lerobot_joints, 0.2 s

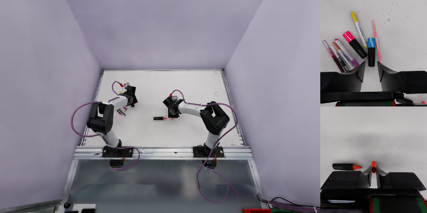R joints 44 103 61 -31 14 42, 260 -72 26, 35 3 -93, 1 -100 -3, 15. L joints -15 98 55 -14 -21 -32, 379 248 48, 57 22 -79, 39 -92 3, 39. Camera -170 9 975, 48 1 -88, 0 -100 -1
{"right_j1.pos": 44.1, "right_j2.pos": 103.2, "right_j3.pos": 61.1, "right_j4.pos": -30.7, "right_j5.pos": 13.6, "right_j6.pos": 42.1, "right_grip.pos": 17, "left_j1.pos": -14.7, "left_j2.pos": 98.4, "left_j3.pos": 54.8, "left_j4.pos": -13.7, "left_j5.pos": -21.0, "left_j6.pos": -32.0, "left_grip.pos": 44}

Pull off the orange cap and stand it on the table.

{"right_j1.pos": 43.9, "right_j2.pos": 103.7, "right_j3.pos": 59.9, "right_j4.pos": -31.9, "right_j5.pos": 13.6, "right_j6.pos": 42.3, "right_grip.pos": 0, "left_j1.pos": -14.2, "left_j2.pos": 100.7, "left_j3.pos": 54.7, "left_j4.pos": -12.9, "left_j5.pos": -19.7, "left_j6.pos": -31.0, "left_grip.pos": 43}
